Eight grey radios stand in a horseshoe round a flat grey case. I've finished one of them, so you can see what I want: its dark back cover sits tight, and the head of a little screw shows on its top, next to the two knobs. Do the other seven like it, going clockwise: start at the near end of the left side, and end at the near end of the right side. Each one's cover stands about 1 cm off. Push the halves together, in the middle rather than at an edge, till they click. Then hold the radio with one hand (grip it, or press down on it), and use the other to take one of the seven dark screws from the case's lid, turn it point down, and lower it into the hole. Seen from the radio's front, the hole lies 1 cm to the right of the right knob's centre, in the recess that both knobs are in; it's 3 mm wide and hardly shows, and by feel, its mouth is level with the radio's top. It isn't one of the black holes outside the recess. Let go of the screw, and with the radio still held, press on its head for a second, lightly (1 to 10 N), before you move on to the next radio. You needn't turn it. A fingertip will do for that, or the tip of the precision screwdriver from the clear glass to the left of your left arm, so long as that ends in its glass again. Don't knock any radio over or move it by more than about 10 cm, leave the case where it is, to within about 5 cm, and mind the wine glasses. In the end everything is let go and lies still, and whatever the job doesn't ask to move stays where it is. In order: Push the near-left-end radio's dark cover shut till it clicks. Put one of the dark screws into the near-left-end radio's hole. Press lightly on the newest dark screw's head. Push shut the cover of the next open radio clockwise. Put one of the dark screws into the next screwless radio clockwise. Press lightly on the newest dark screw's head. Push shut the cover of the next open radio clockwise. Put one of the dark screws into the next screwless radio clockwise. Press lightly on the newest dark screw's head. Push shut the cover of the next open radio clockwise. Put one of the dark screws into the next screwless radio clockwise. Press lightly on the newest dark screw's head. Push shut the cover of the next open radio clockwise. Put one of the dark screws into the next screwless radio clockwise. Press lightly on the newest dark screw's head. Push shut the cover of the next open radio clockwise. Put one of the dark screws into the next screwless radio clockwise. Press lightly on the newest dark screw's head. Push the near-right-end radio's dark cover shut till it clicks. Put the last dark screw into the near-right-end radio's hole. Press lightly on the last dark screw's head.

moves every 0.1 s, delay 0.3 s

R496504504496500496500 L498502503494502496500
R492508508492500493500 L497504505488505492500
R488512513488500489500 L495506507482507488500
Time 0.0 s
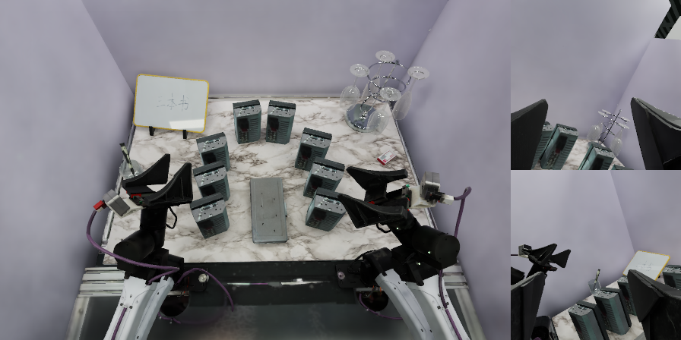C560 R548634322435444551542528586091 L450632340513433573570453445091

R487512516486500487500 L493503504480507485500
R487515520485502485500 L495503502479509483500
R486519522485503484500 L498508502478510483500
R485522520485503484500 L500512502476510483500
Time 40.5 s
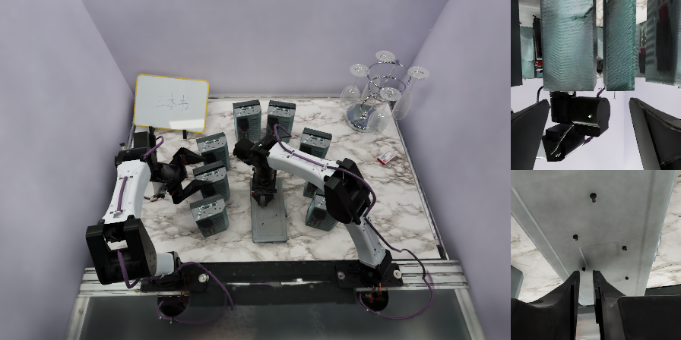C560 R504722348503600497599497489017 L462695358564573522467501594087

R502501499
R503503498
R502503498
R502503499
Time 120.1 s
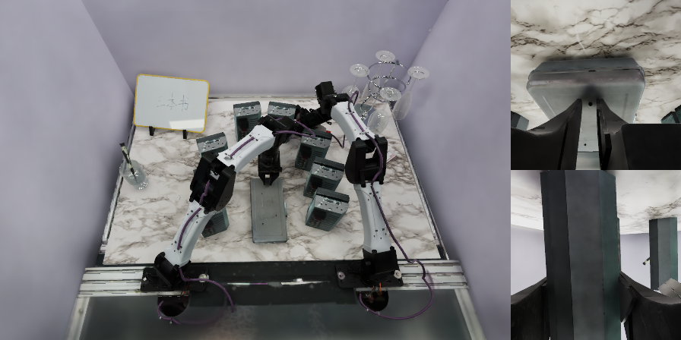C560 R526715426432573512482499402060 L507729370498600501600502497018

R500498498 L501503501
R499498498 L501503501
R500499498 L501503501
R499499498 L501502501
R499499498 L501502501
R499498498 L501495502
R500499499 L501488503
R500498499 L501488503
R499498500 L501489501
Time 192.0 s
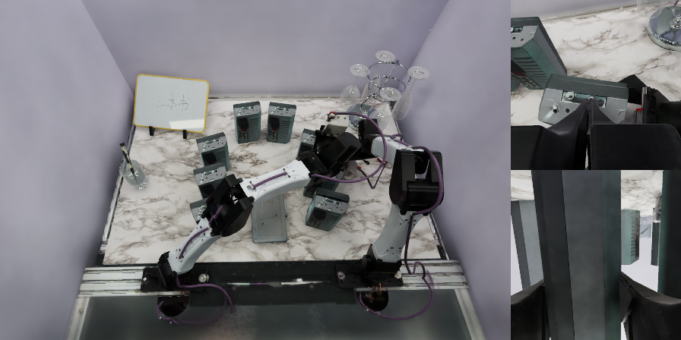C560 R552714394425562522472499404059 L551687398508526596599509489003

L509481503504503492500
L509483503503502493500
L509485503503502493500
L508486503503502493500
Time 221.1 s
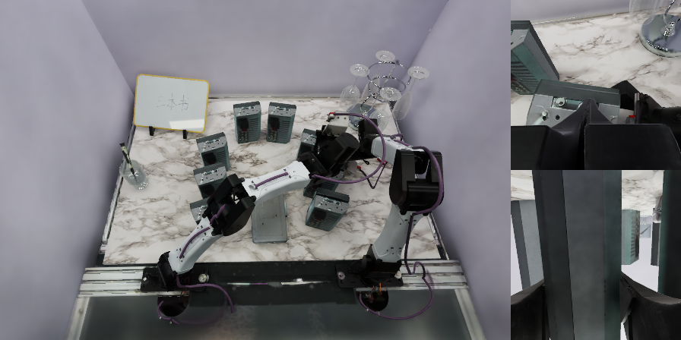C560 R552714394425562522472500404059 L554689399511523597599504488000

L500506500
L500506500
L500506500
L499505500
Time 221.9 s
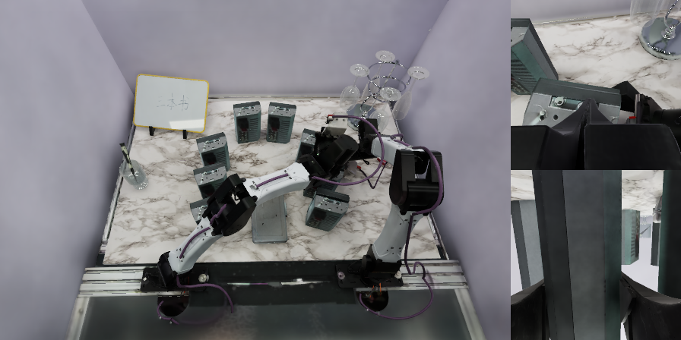C560 R552714394425562522472500404059 L554689399510521597599502489000

L498505499498501502500
L498505499498501503500
L498504499498501503500
L499504499498501502500
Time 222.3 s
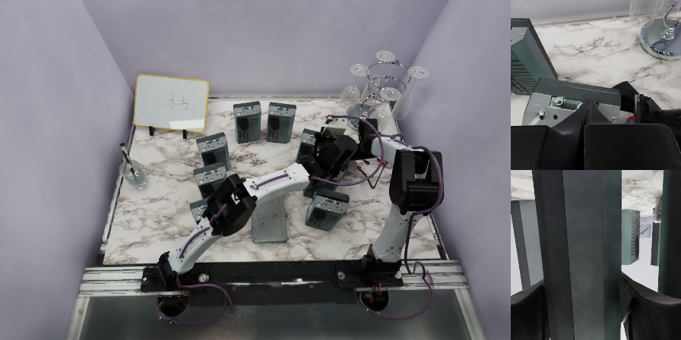C560 R552714394425562522472500404059 L554689399510520597599502489000

L499504499
L499504499
L499504499
L498504500
L498504500
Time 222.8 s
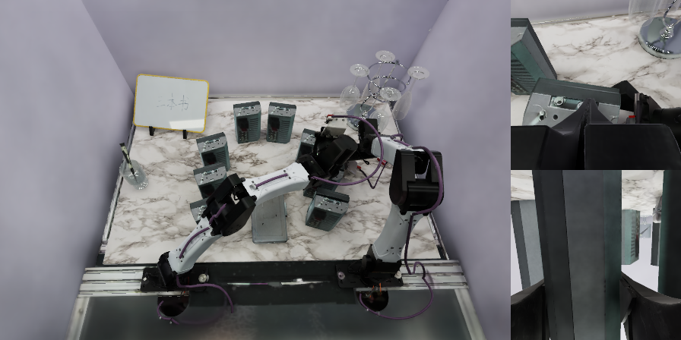C560 R552714394425562522472500404059 L554689399511521597599502488000

L498504500
L499503500
L499503500
L499503500
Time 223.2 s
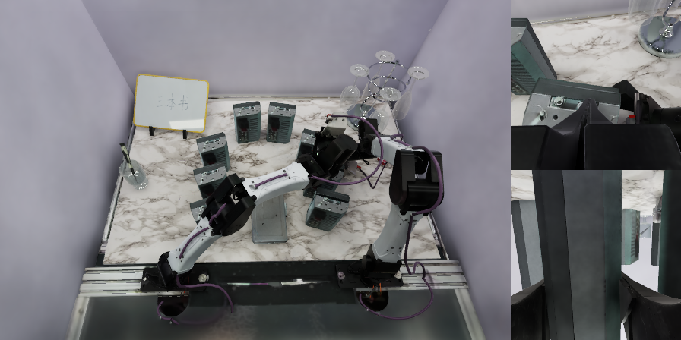C560 R552714394425562522472500404059 L554689399512521597599502488000

L499503500
L499503500
L499503500
L499502500
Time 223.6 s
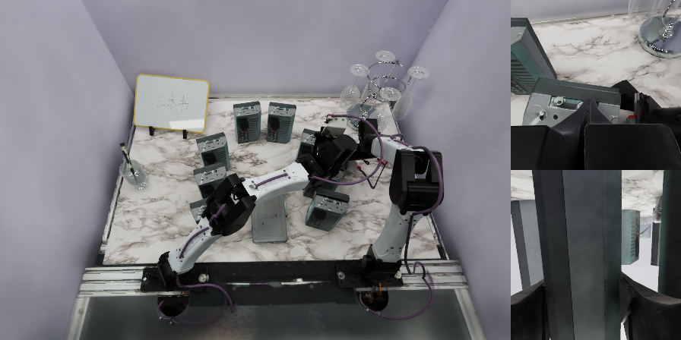C560 R552714394425562522472500404059 L554689399512521597599502488000

L499502500
L500502500
L500502500
R500500500500500500522 L500489500
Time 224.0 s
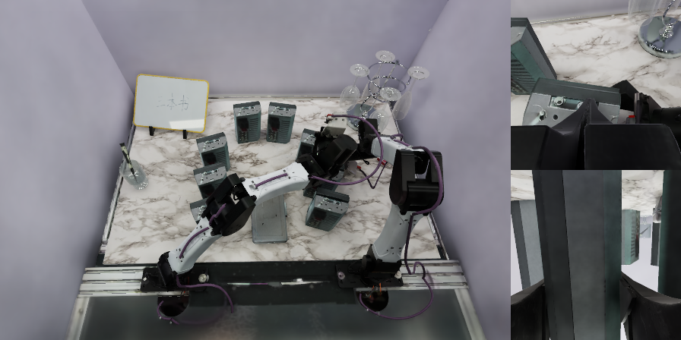C560 R552714394425562522472500404059 L554689399512521597599502488000

R500500500499500500522 L500476500
R499497500500500501518 L500462500
R492486497500498506500 L502449501
R488481496501496508500 L505445504505499494500
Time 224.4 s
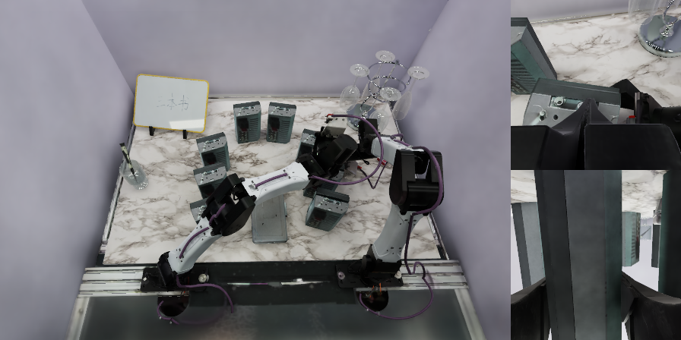C560 R553716394427565523470500405070 L553689399512523597599504487000

R487473495501496509500 L499446500501499490500
R486464496502496509500 L489454494496500489500
R486451497502496510500 L480465486491499489500
R486437499504496510500 L473465480488498487500
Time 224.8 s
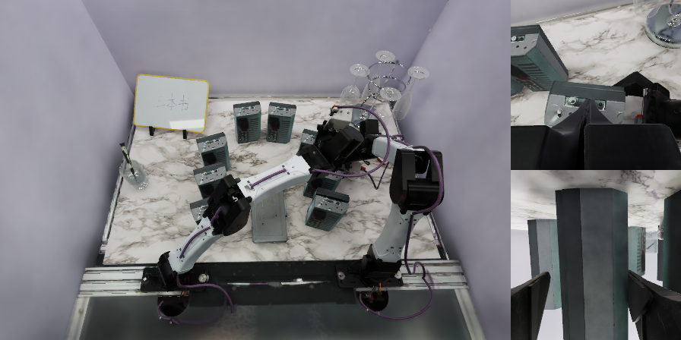C560 R556719395432569524468500405080 L552682397510529595598511486000

R486423500505496510500 L468461478488496484517
R486431498506496510500 L477454487494496482517
R486429496505496510500 L479461486494495482515
R485441494504496510500 L490466493498496483500
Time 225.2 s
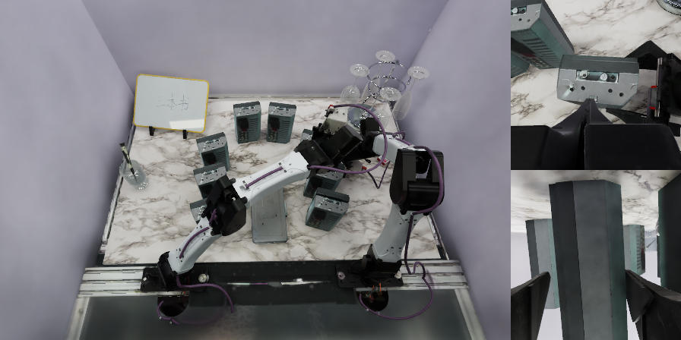C560 R556715394432570521468497405080 L545687391509546588598514483001

R485434495504496510500 L489481489495496485500
R486425495505496510500 L489485487493495485500
R485422495505496510500 L490483488494495484500
R487425487507496510500 L491483487493494484500
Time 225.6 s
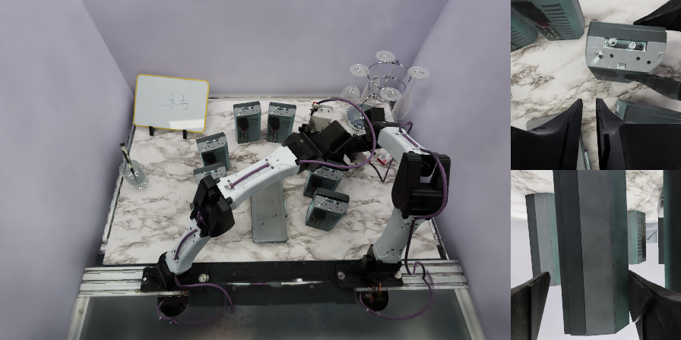C560 R556705395432570522467498405080 L536686384506558581598510485017

R489433478506496510500 L493485485492494483500
R490442474505496510500 L497485488494494484500
R493448470506496510500 L498491486492494484500
R495454467507496510500 L500495485492494484500
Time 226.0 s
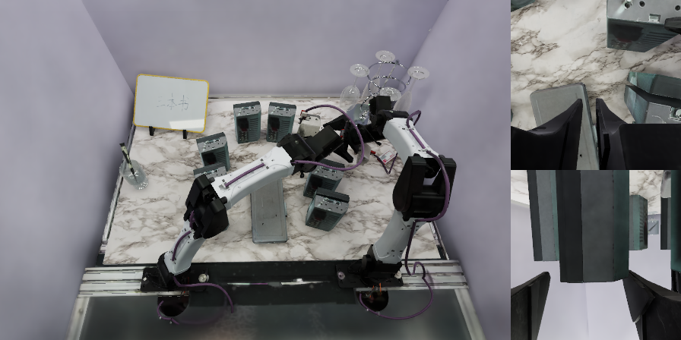C560 R556693396432570523467499405080 L528694376502571570599509487017

R494459466507495510500 L502495487493494485500
R494466460506495510506 L503496486492493485500
R494470458506494510506 L506496486491493484500
R493474460506494510505 L507496489493493485500
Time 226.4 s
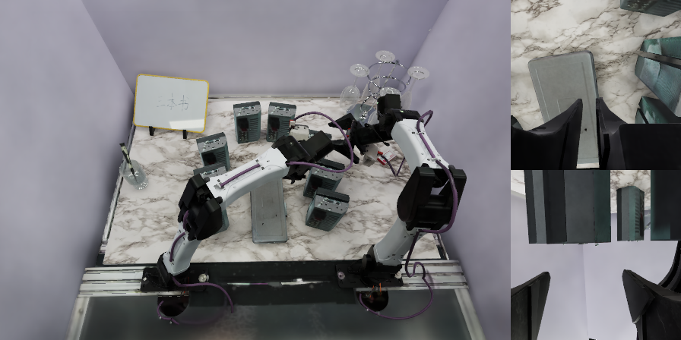C560 R558686390433570525465501406080 L521701366499583556599508491017

R494476458507494510500 L506498487491493485500
R494478457508494510500 L508500486490493485500
R492480461507494510500 L510497491493494485500
R493482461508494510500 L510499491490493486500
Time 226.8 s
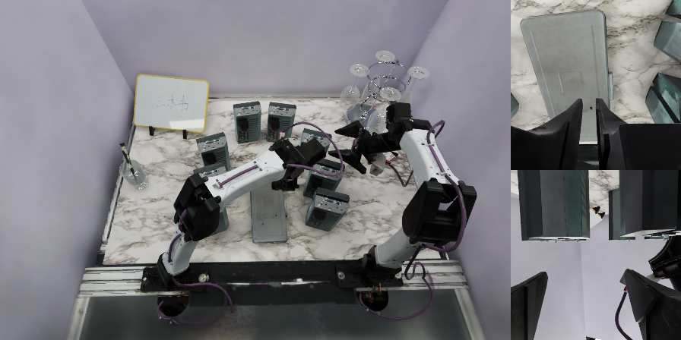C560 R562685381434571526464501407086 L516709356495591540600507496017

R493485463509494511500 L510499492490492485500
R492486469508495511500 L512496498493493486500
R492486472509495511500 L511498499492493486500
R490484477510495511500 L515495502492493486500
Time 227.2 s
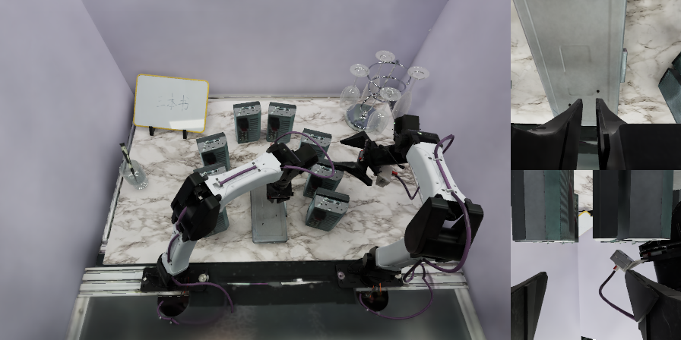C560 R565686371435571527464503407086 L512716347493597523600506501017

R490485479510495511500 L516496504494494486500
R488484487508494511500 L517497508498496488500
R486482495507494512500 L519501510501498491500
R484483498505494512500 L520503512504499492500
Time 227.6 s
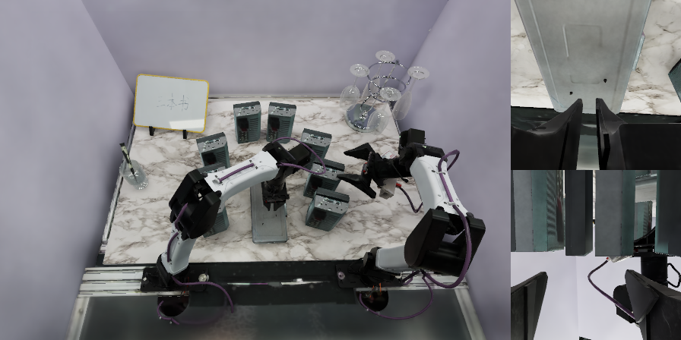C560 R567690363436571528463503407086 L509719341495600506600505508017

R484485499504494513500 L520506514505499493500
R484486499503494513500 L520508515505499493500
R484486499503494513500 L520508514505500494500
R483485499503495513500 L520508515506500494500
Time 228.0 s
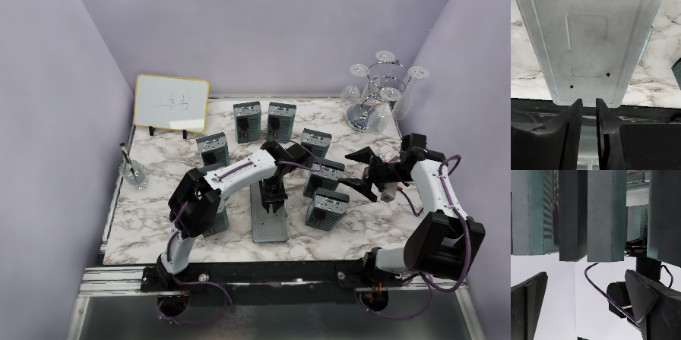C560 R568691362436571528463504407086 L509720339496600500599504510017

R483484499503495513500 L520507515506500494500
R483483499504495513500 L520505516507500493500
R483483499504495513500 L520504516507500493500
R483482499504495513500 L520503516507500492500
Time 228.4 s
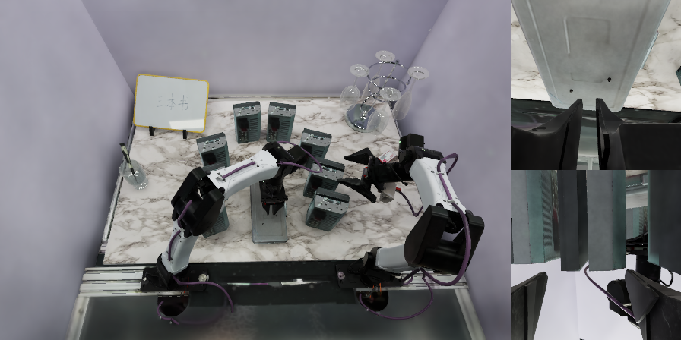C560 R568694362435571526464501407086 L509722339494600497599506510017

R483481499505495513500 L520503516507500492500
R483480499505495512500 L520503516507500492500
R483479499506495512500 L520502516507500492500
R483479498506495512500 L520503516507500492500
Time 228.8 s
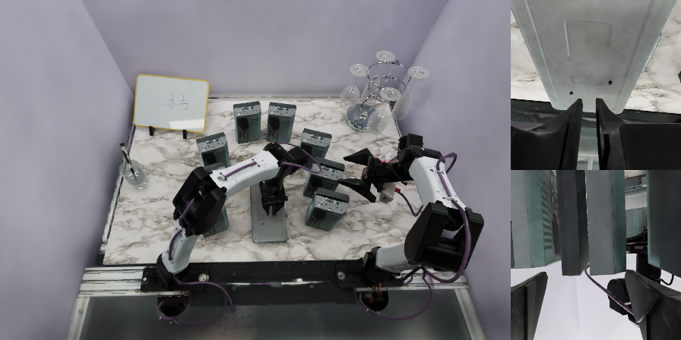C560 R568695362435572524464499407086 L508723338493600496599507510017

R484479499506496512500 L520502516507500492500
R485480499505496512500 L519501515507500493500
R487482499505497510500 L516499513506500493500
R490484499504498509500 L513498510505500495500
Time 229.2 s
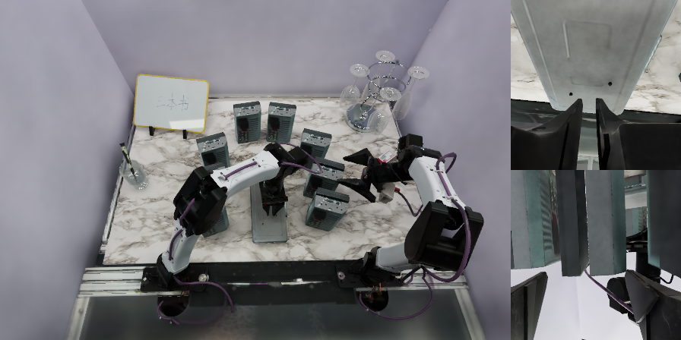C560 R568695362434571524464499407086 L509724339493600496599507510017

R493487500503499507500 L511497508504500496500
R496490500503499505500 L507496505503500497500
R498493500502500503500 L503498502
R499496499
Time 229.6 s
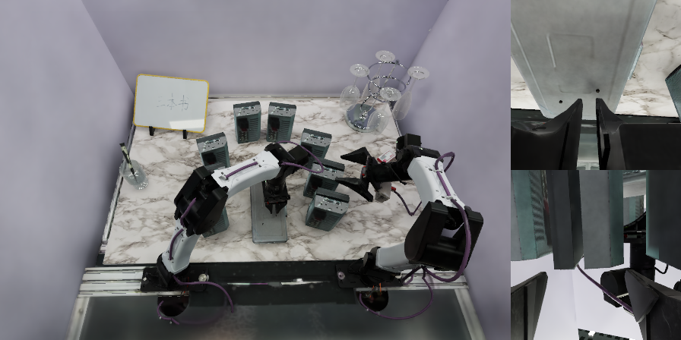C560 R565692362429566524467499406086 L512724341498600500599502510017

L498500498
L498500498
R501503500 L497500498
R501504500 L497500498
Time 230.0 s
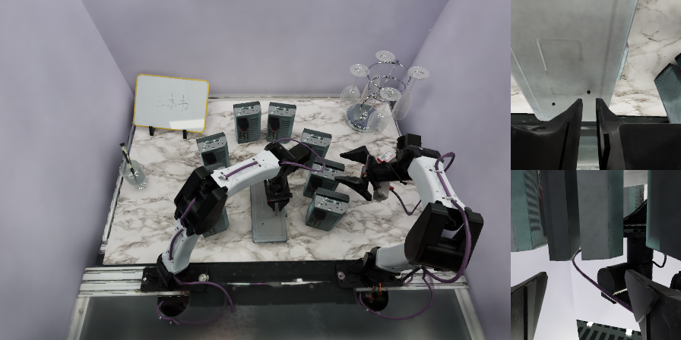C560 R564690362426562525468500405086 L514724343500600502599499511017

R501503500 L497500499
R501503500 L497500499
R501502500 L497500499
R501502500 L497500499
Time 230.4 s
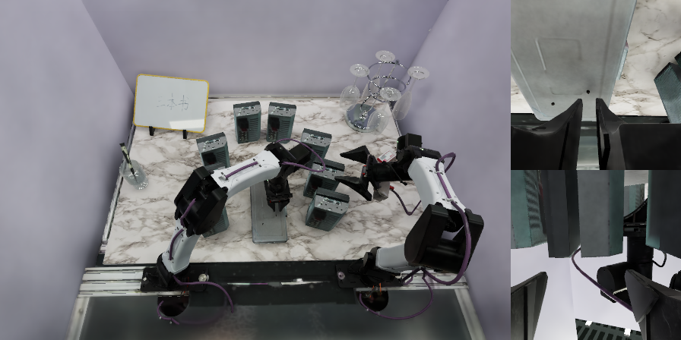C560 R564689362426562526468500405086 L514724343500600502599499510017

R500502500 L497500498
R500502500 L498499499
R500502500 L499499499
R501502501 L499498500
R501502501 L500498500
R501502500 L500498500
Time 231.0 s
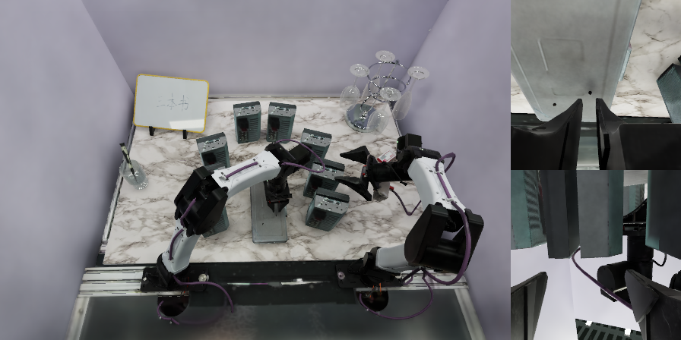C560 R564689362426562526467500405086 L514724342500600502599500510017

R501502500
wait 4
R499505501500498500500
R498508503501497499500
R497511503
R497511503501498500500
R497510502
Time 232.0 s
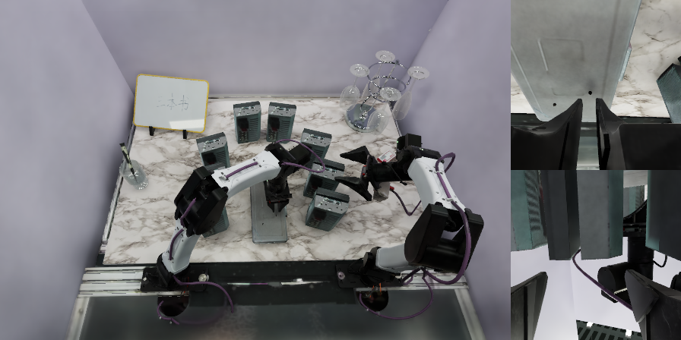C560 R564690362426563525467499406086 L514724342500600502599500510017

R498509503
R497509503
R497509503503500499500
R496512504
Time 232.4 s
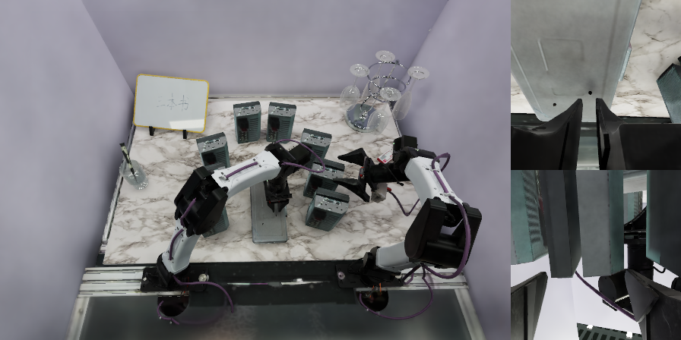C560 R563694363426563523468498405086 L514724342500600502599500510017

R496516505
R495519506503500500494 L500501500
R495522507503500500494 L500504499
R497516507503500500495 L500504499
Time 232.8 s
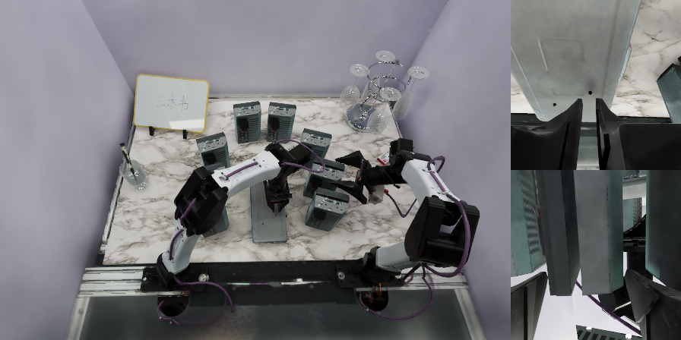C560 R562698362426563523469498405086 L514724342500600502599500510017

R497514507503500499500 L499506498
R497511507504500499500 L499508498
R496512506503500499500 L499509497
R497512504 L500508498
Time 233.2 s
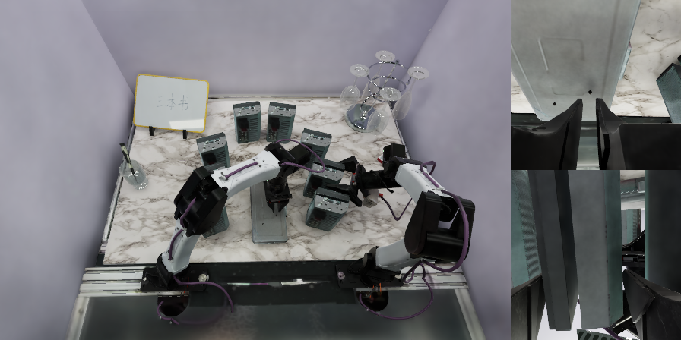C560 R561705363426563523469498405080 L514724342500600502599500510017

R498510505 L501507498
R498508505 L502507499
R498506504 L501507499
R498506503501500500500 L501506499
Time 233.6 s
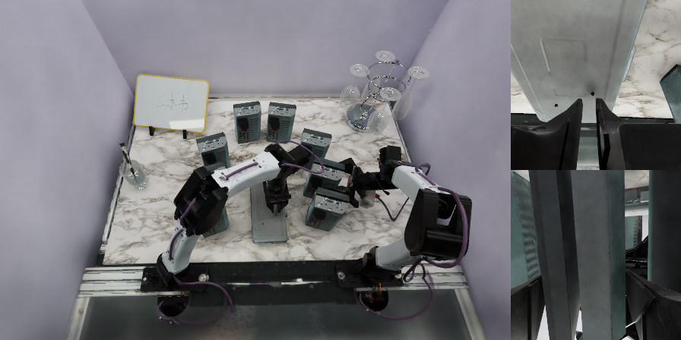C560 R560709363426563523469499405080 L513725342499600502599501510017

R498506501 L501506499
R498505501 L501505499
R498503500 L501505499
R499500502 L501504499
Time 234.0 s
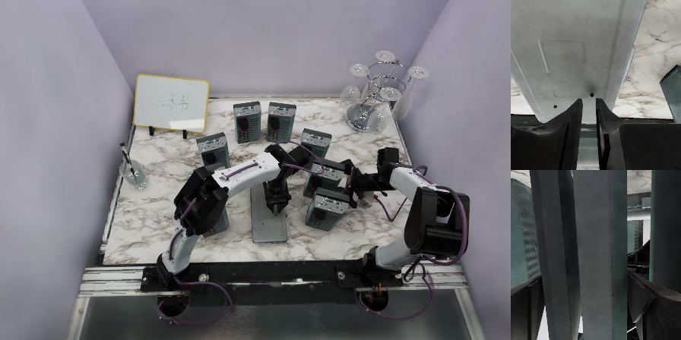C560 R559711364426563524469499405080 L513726342499600502599501510017

R499499502 L501503500
R499499502
hold
hold
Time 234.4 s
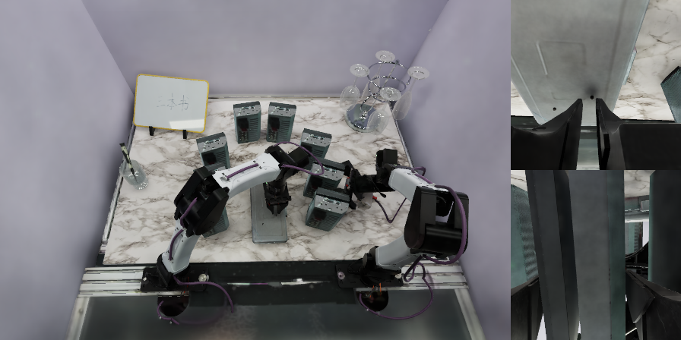C560 R559712363426563523468499405080 L513727341499600502599501510017

hold
hold
hold
hold
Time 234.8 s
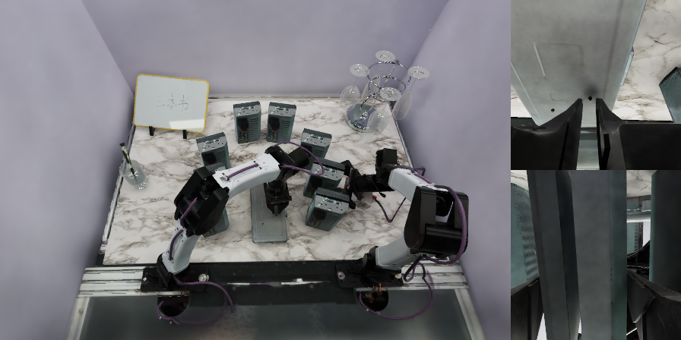C560 R559712364426563524469499405080 L514727342500600502599500510017

R500500500500499500468 L499501499500500501494
R501501500500499500468 L500502500500500501494
R501501500500499500477 L500504500
R501501501500499500490 L500505499
